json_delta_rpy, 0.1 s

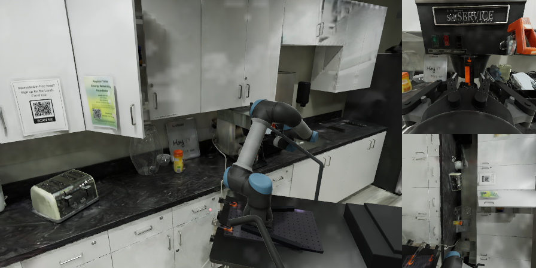R 5 -733 276, 74 -68 0, -68 -74 0, 55. Camera 41 1129 901, 22 -92 -32, -97 -23 0

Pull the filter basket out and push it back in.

{"arm": {"position": {"x": -0.3, "y": 0.3, "z": -0.1}, "rotation": {"roll": 0.0, "pitch": 0.0, "yaw": 0.2}, "grip": 0.51}}
